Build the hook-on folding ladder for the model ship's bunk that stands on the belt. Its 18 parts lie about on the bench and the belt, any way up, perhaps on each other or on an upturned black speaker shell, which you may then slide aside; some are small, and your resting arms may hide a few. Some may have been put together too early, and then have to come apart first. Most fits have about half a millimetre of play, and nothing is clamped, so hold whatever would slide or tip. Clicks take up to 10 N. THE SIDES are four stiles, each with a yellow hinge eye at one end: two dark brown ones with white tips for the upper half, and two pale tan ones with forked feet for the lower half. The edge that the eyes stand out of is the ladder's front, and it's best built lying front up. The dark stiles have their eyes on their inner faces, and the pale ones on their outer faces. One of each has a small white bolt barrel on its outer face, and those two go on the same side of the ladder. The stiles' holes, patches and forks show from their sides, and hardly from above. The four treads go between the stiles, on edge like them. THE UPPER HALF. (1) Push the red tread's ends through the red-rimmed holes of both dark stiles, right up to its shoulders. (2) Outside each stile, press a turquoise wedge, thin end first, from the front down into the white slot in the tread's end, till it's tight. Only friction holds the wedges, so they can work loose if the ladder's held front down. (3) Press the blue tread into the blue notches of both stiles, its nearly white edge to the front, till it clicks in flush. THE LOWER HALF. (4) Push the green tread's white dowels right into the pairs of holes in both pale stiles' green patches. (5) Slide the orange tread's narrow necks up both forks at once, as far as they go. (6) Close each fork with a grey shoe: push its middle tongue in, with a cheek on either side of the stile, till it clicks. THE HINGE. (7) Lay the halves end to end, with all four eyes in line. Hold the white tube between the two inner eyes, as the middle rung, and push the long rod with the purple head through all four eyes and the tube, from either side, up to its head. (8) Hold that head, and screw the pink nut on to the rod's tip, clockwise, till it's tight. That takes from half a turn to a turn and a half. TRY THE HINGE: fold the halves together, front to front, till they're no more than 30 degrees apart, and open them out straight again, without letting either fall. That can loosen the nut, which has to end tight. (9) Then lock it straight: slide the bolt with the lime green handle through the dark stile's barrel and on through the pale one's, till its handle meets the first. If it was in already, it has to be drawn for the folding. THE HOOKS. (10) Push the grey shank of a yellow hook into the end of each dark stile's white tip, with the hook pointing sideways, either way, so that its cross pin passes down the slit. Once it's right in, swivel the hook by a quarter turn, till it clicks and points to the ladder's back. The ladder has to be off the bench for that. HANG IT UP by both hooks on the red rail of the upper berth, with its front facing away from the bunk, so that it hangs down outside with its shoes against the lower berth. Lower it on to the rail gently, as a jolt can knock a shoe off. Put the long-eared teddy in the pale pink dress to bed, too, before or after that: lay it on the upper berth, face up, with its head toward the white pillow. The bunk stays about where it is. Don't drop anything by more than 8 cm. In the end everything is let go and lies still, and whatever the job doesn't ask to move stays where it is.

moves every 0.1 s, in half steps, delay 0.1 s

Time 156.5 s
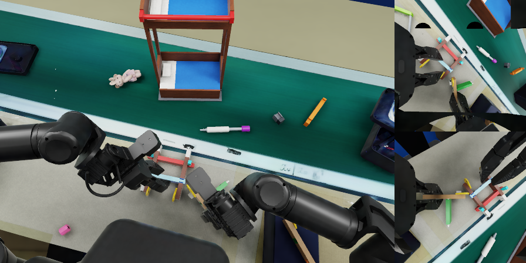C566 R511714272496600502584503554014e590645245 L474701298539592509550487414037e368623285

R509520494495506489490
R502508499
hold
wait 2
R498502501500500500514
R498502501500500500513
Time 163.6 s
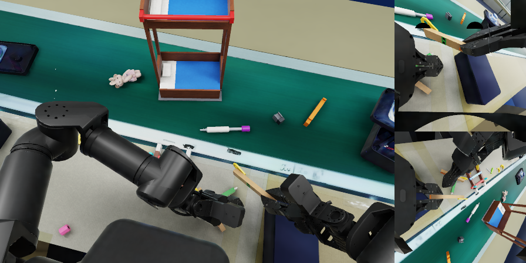C566 R547691283465587535570500571014e611607192 L533711278560579512475533409000e421637306

R493544487 L494496502486478502500
R491544488 L489492505481468505500
R491532490 L488490501473462507500
R494522491 L487488506470456506500
R497510497 L485488506469452506500
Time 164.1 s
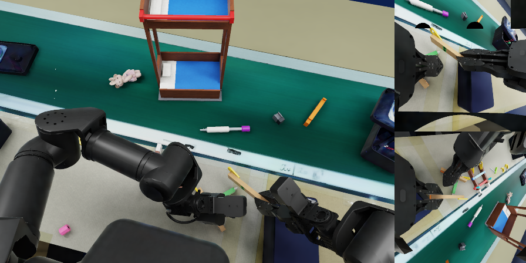C566 R545700282464587534570500572014e612608196 L529709278553584513503513401000e420644303

R499504498 L485488504469452506500e487542474
L485488506469452508500e487542474
L486490502467452507500
L486490504469454506500
L482490501469454506500
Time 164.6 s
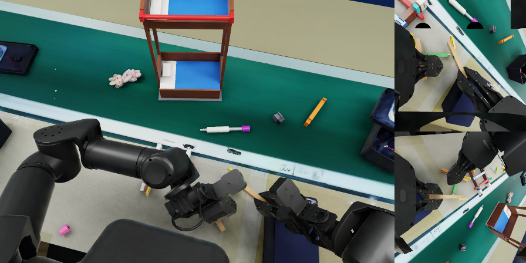C566 R545701281464587534570500572014e612609197 L525706278541591507546486412000e416652298

L485490500472458505500
L487492497474466505500
L491494498482478503500
L494496502490486503500e493490506
L498496499496494501500e497486511
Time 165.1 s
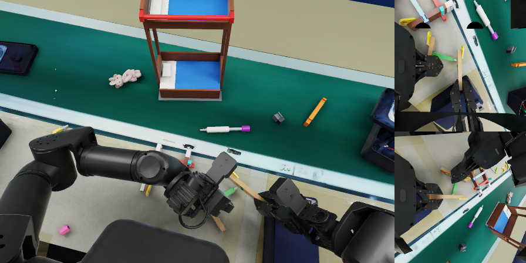C566 R545701281464587534570500572014e612609197 L522705278536593500569473433000e413656295

hold
hold
hold
hold
L499502502504504501500
L498504507507508504500
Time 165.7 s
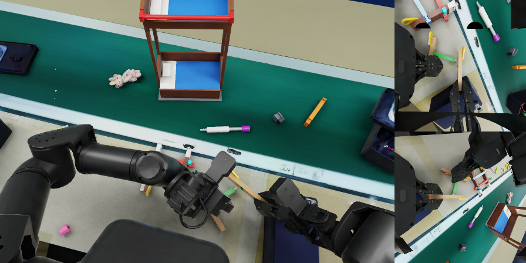C566 R545701281464587534570500572014e612609197 L522705279536593501569474432000e414653297

L494510516513518511530
L490514525519526516530e531450537
L490516532521528517536e536442540
L488516534523528517521
L492512523518520512512
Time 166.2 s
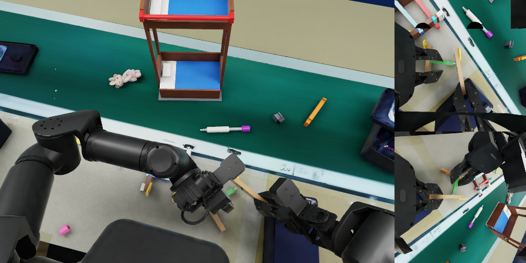C566 R545701281464587534570500572014e612609197 L519708284525596509554494416037e419645302

L495506514510512508500
L497510505505506503500e510472514
L501514502e505476511
L499524502
L500534500
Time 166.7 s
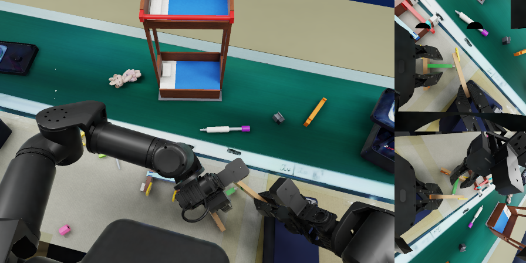C566 R545701281464587534570500572014e612609197 L519711287524596513550500413041e423640305

L499530498
L499522496
L501510498498500501460
L501506496499500502460
L501502496500500500468
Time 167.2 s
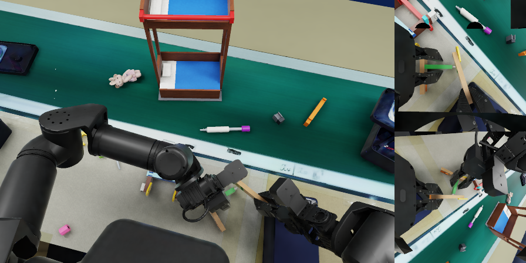C566 R545701281464587534570500572014e612609197 L519715287523596513550500414013e423642304

L499502498500500500487
L499502498498500501487e501492504
L499502498498500501487
hold
hold
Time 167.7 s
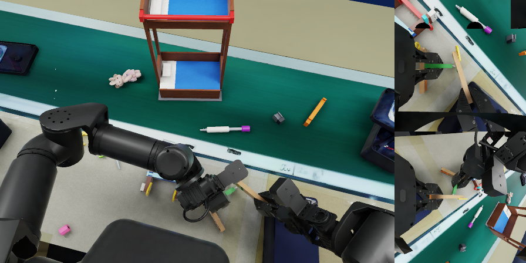C566 R545701281464587534570500572014e612609197 L519716287523596513550499414014e422641304

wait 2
L493484483497496497490
L486466471492490494490
L500452463481476484490
L520448466473462476490
L524460475474468480490
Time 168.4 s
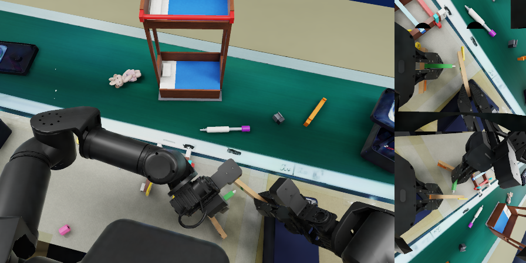C566 R545701281464587534570500572014e612609197 L519708280531595505564484425014e417643303

L524470488481478484490
L516480500492488492490
L504490501e499490504
L503494503e500488506
L503494503
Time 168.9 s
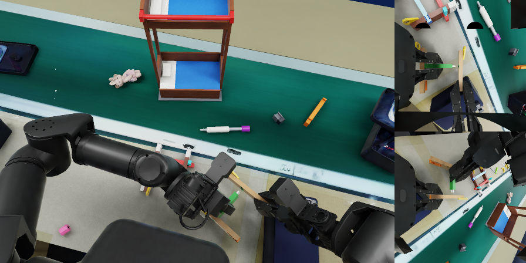C566 R545701281464587534570500572014e612609197 L521705278536593501569474433014e413646301

L503496503
L503496503
L502496501
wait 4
R498502499502498499490
R495502495504498501490
R491502490
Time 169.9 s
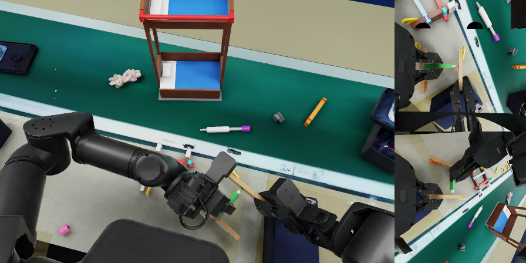C566 R545701282464586535569499572014e612609196 L522705278536593501569474433014e413646301

R491502488
R490500492
R489500490 Le500486508
R489500489 Le500484508
R489500489
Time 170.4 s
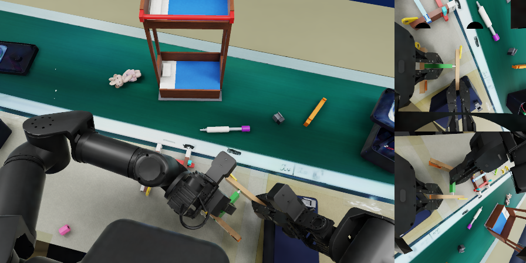C566 R543701280464586536569499572014e612608195 L522704278536593501569473433014e413645302

R488500487
R486500485
R484502486 L501500504
R486502487497498503490 L502498508501498498490
R489500489 L502498508
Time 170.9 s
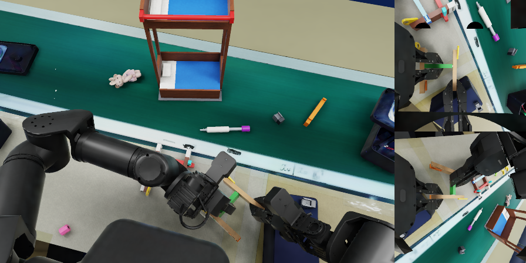C566 R541701278464586536569499572014e612608194 L522704279536593501569474433014e413644303

R492502492 L503498505e502490506
R495500497 L502498501500500500490e504488507
R500500500500500500490 L499500498
hold
hold
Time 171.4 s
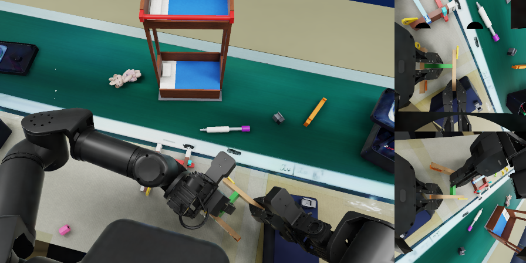C566 R541701278464586536569499572014e612608194 L522704279537593501569473433014e413643303

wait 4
R498500499500500500525
R498498499500500500525
R500500500498500501521
R502500499498500501509
R507484496
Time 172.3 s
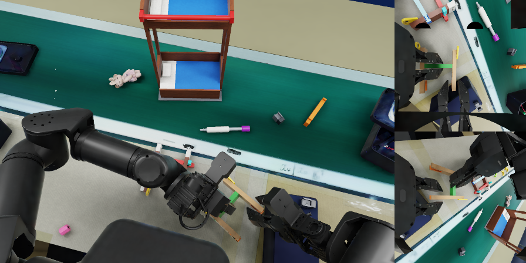C566 R541701277463586535569500572037e612608193 L522704278537593501569474433014e413643303

R513468488
R530454502503498495500
R540448518504496493500 Le502488506
R550466572510488485500 L490500509501500502490e496482507
R555490612513482478500 L480498518503502505490
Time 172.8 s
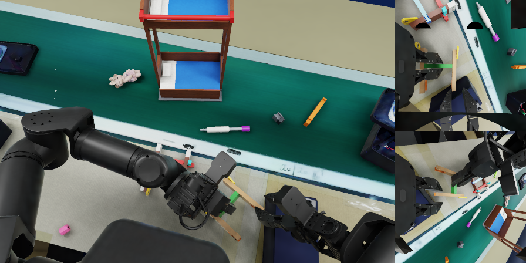C566 R549693281467587536565494576038e611607193 L521704279536593501569474433014e412641304

R555500630514478474500 L460496537508504508490
R555504628513478472500 L444494554513504511490
R561506627512474468500 L433494567514504513490
R561508622513470463500 L429496568514506515490
R565510619513466457500 L431498568516504514490
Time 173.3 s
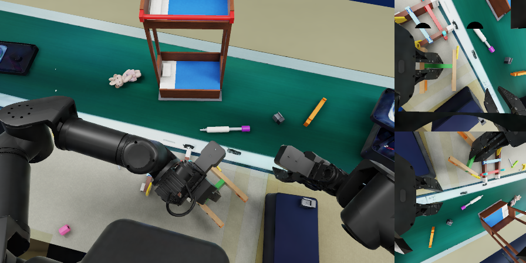C566 R565693314484590541540468586038e612610215 L507703292527596509568488427014e406634305

R566512617510462454500e486528570 L436500564514502513490
R570512616509458450500e483528569 L454502545509502510490
R573514611507458448500 L471502531506500507490
R576514608504458445500 L487502514
R581506611503458441500 L493500506
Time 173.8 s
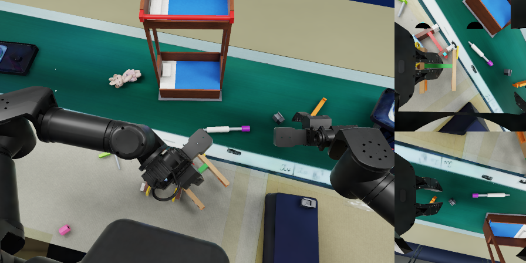C566 R581695341506588547491454588038e608614232 L498703301520597516567498426014e400628305

R582502605500456438500 L497500503
R582498600497456435500
R576506567493458434500
R567514536490458432500
R545536498489466445500e486512518
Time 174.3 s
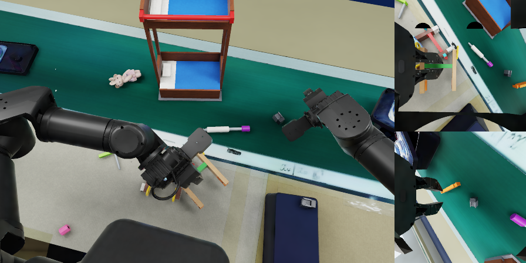C566 R602697364537575554431483571038e600613249 L497703302520597517567499426014e400628305

R529550476491476457500e496522501
R510540477492488479500 Le501488504
R503518489497498495500 Le501488504
R501498502
R499496502
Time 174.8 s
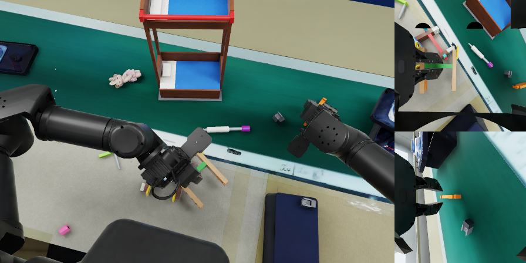C566 R606703361545570555423500563038e599615251 L497703302520597517567499426014e400627306

hold
hold
hold
hold
hold
hold
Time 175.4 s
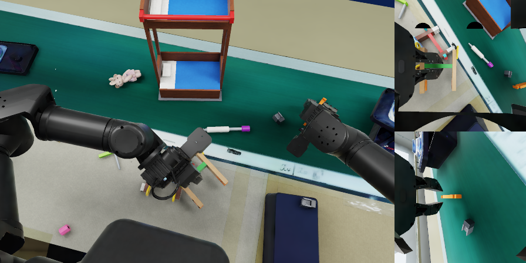C566 R606703361545570555423500563038e599615251 L497703302520597517567499426014e400626306

R501506502
R502512501
R505526503
R505538505
R505546503
R507546502
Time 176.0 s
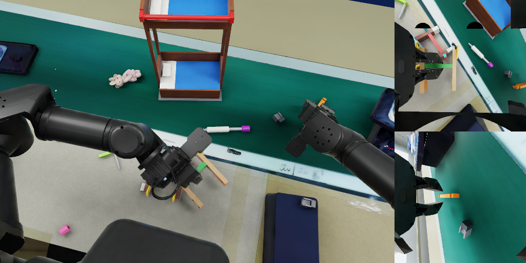C566 R606708363545570556423500563038e597617253 L497703302520597517567499426014e400626306

R506534500
R504522499
R502510499500500500462
R502506499500500500462
R502502499500500500472
